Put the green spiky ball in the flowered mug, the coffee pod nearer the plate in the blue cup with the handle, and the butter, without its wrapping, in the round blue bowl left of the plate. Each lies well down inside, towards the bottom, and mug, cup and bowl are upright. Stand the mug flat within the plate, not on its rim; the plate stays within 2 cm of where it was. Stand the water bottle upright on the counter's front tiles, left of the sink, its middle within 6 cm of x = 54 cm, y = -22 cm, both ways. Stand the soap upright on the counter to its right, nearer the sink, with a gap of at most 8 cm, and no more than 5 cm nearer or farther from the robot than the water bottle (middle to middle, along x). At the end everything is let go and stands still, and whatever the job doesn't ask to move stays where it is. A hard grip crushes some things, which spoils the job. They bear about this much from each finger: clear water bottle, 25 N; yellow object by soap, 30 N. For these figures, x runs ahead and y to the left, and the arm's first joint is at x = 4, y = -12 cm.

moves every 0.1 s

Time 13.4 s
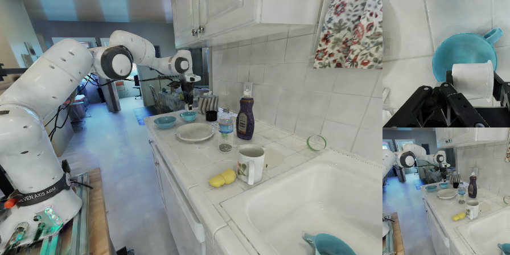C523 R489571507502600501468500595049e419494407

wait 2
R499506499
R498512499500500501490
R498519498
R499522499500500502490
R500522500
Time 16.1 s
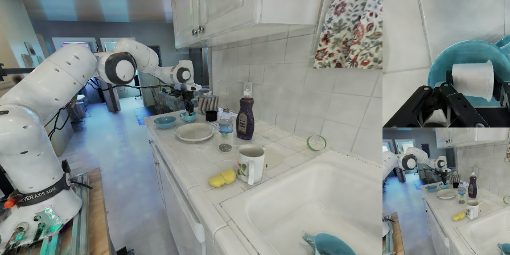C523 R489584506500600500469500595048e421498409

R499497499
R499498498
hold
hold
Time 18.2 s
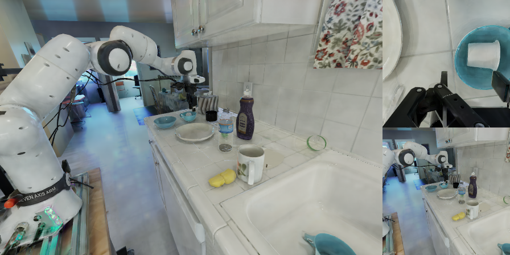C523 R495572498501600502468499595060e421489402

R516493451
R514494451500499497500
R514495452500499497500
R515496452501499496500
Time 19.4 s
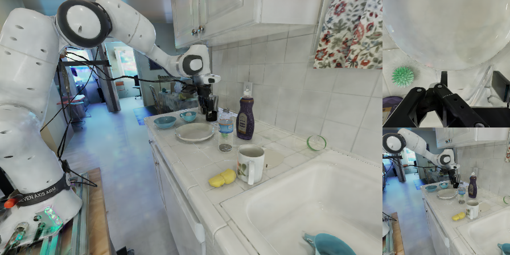C523 R516569457511599504467500594060e420470382

R525499464502498497500
R528501466502499497500
R527502470501499497500
R526504474501499497500
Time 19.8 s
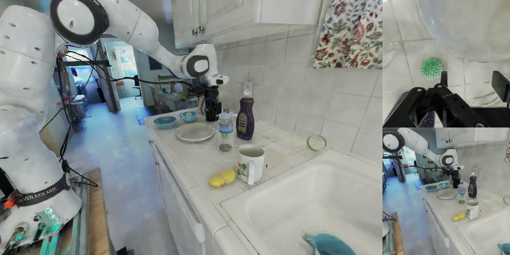C523 R525570445513599505467500594060e421469378

R523505480501498497500
R520506485501498498500
R516506492
R514508495
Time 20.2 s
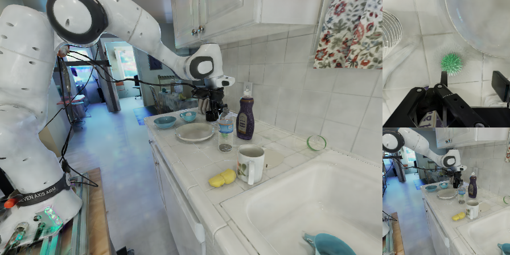C523 R530571438514599505466500594060e423469376

R514509498
R513510499
R513509500
R513508501
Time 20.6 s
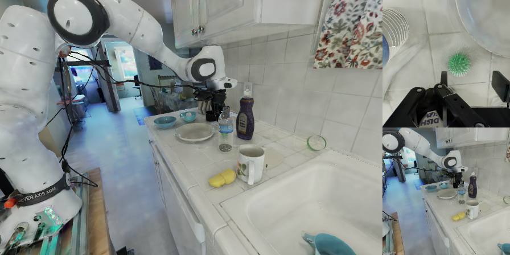C523 R531573435514599505466500594060e424470375

R512509503
R512510504
R511510505
R510508506
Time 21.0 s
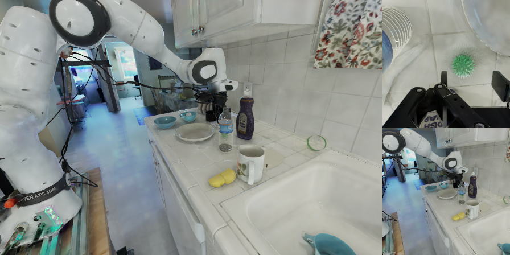C523 R532575434514599505466500594060e425471375

R509505507
R509503507
R509502507
R508502507
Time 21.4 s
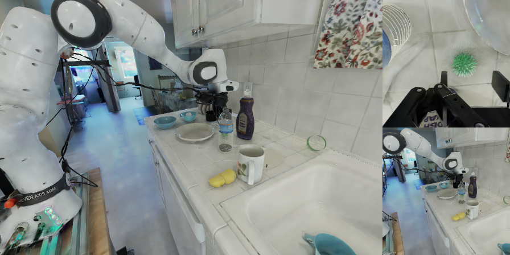C523 R534575434515599506465500594060e425472375

R506502506
R504502505
R501501503
R499500502
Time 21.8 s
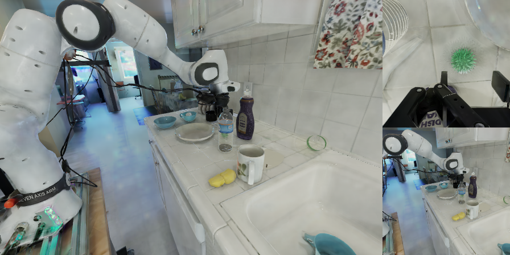C523 R535576436515599506465500594060e427473376

R498499501
R498498499
R499499499
R499499498
R499499498
R499499498
R499499498
R499499498
R498499498
R498499499
R498499499
R498499499
R498499499
R498499499
R498499499
R498499499
R498500499
R498500499
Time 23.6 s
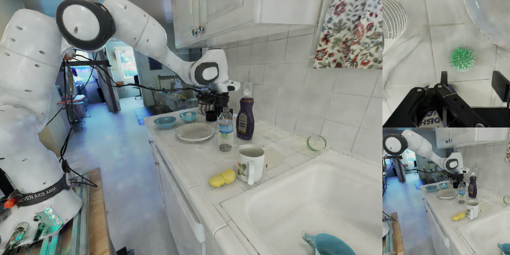C523 R535576436515599506465500594060e426473376

R498501499
R498501499
R498506498500500499500
R499511497
R500518497
R502521499
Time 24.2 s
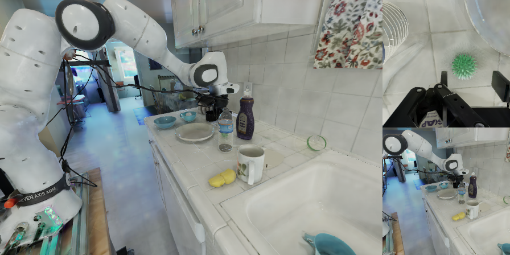C523 R533579434514599505465500594060e426473376

R504521500
R506517502
R508516504
R509515505
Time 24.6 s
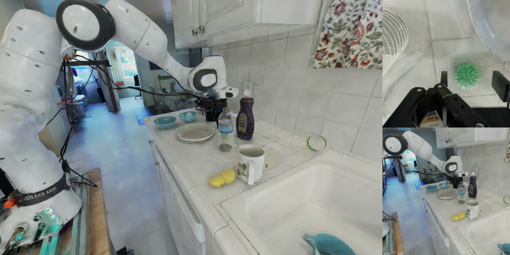C523 R532582433514599505465500594060e427473376

R509515505
R510516505
R510513505
R510513505
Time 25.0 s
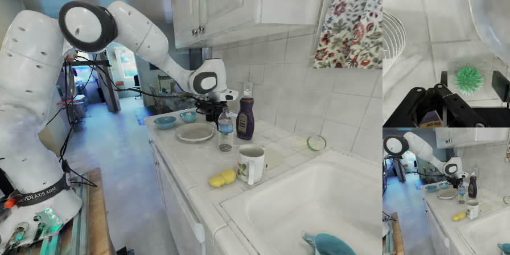C523 R532585433514599505465500594060e427474377

R510513505
R509511505
R509510505
R509507505
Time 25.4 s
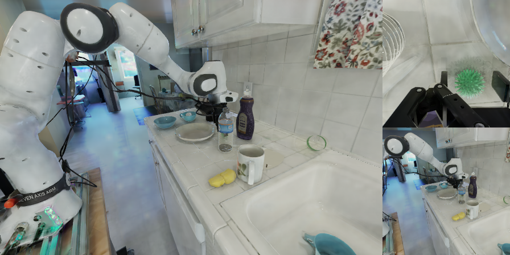C523 R532587433514599505465500594060e428475377

R509506505
R509506505
R509506505
R508505504
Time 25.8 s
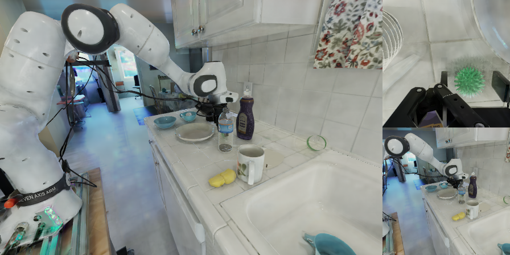C523 R533588434515599506465499594060e428475377

R506504503
R505502502
R504500501
R503498501
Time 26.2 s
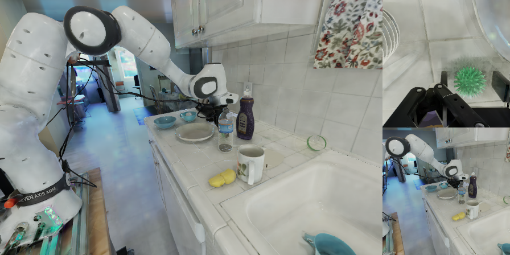C523 R534589435516598507465499594060e429476377

R503498500
hold
hold
hold
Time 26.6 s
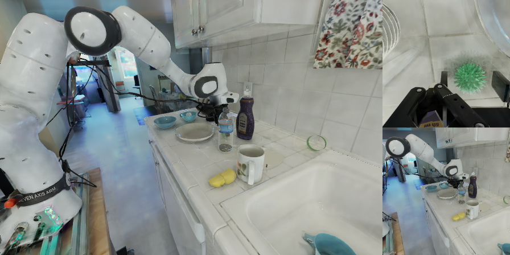C523 R535588435517598507465500594060e429476377

hold
hold
hold
hold
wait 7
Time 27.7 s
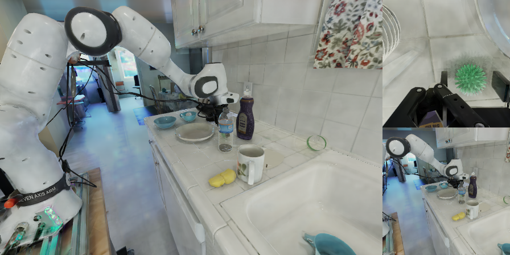C523 R535588435516598506465500594060e429477377

R499500500500500500460
R499500500500500500460
R499500500500500500460
R499500500500500500460
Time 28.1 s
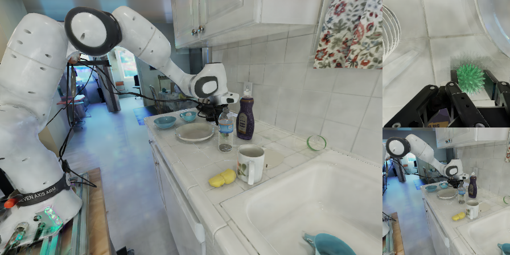C523 R535588435516598506465500594034e429477378

R499500500500500500462
R499500500500500500469
R499500500500500500469
R499500500500500500469
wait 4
R499491500
R499482500
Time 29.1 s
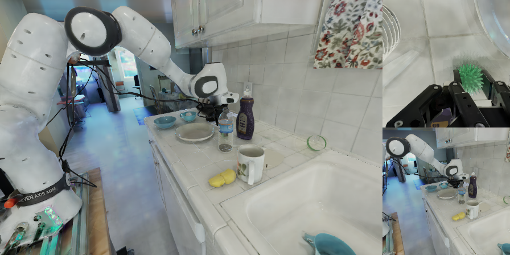C523 R535588435516598506465500594031e429476377

R501462498501501499490
R503444496502502497490
R508429489504504494490
R511421482505505491490
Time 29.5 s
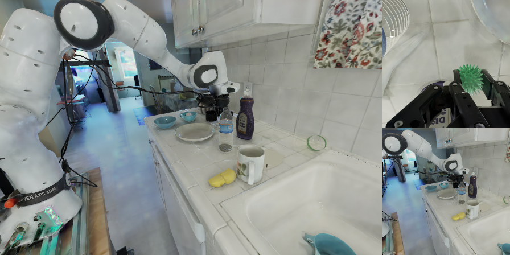C523 R538574434521598507467500594031e425472375

R515424469506506491490
R516431459506506491490
R516443448506507493490
R517451442506507494490
